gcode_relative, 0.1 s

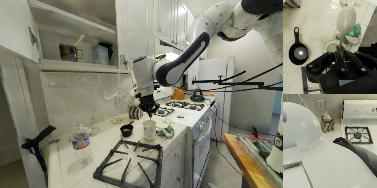R 581 16 154, 2 -39 -92, -99 -10 2, 6. Camera 375 531 376, 45 -88 -15, -89 -45 -3

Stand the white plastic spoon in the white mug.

G91 G1 X0.4 Y1.4 Z-8.3 A0.3 B-0.4 C0.0 S0.0
